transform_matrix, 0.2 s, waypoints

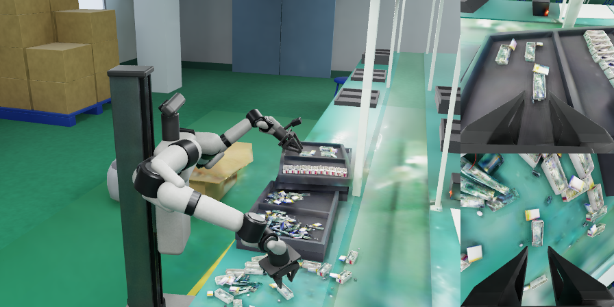R 436 -372 57, 18 25 -95, 78 55 29, 34. L 479 522 141, 79 -11 -60, -13 -99 0, 38. Base. Camera 433 -1568 875, -12 93 -34, 99 13 0
right matrix: -0.601 0.779 0.182 0.436 0.794 0.555 0.248 -0.372 0.092 0.294 -0.951 0.057; gripper: 0.034
left matrix: 0.593 -0.128 0.795 0.479 -0.073 -0.992 -0.105 0.522 0.802 0.005 -0.598 0.141; gripper: 0.038
base: 0.000 0.000 0.000

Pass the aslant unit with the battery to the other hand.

right matrix: -0.602 0.777 0.184 0.437 0.794 0.558 0.244 -0.373 0.086 0.293 -0.952 0.056; gripper: 0.035
left matrix: 0.593 -0.128 0.795 0.478 -0.073 -0.992 -0.105 0.522 0.802 0.005 -0.598 0.151; gripper: 0.039
base: 0.000 0.000 -0.001
